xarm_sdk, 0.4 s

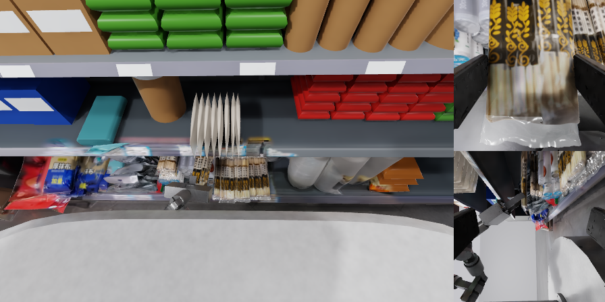R 260 -218 199, 50 87 -2, -2 -1 -100, 94. L 426 159 230, 56 -7 -83, -13 -99 0, 68. Base. Camera 62 -1 1122, 52 3 -86, 2 -100 -3
right.set_servo_cartesian([260.0, -217.6, 198.8, -91.0, 0.5, -29.8])
right.set_gripper_position(848)
left.set_servo_cartesian([425.8, 158.6, 229.5, -179.9, -34.3, -7.3])
left.set_gripper_position(611)
base.move(0.0, 0.0, 0.0)

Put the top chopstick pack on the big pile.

right.set_servo_cartesian([259.7, -217.4, 198.6, -91.0, 0.5, -29.8])
left.set_servo_cartesian([423.3, 126.1, 202.4, -181.3, -33.0, -4.5])
left.set_gripper_position(423)
base.move(-0.1, 0.2, 0.0)
